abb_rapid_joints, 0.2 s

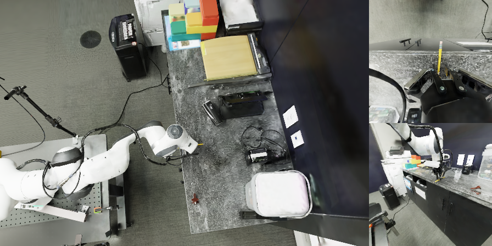R joints -2 69 27 -53 -32 126 21, 803 176 20, 15 1 -99, -6 100 0, 30. Camera 768 -132 1427, 3 30 -95, 100 -10 0
MoveAbsJ [-1.7,68.8,27.1,-53.3,-31.7,125.6,20.6], vmax, fine, tool0;
g_MoveTo 30.4;

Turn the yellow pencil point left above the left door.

MoveAbsJ [-1.3,69.8,26.8,-52.2,-32.2,126.8,20.4], vmax, fine, tool0;
g_MoveTo 30.3;
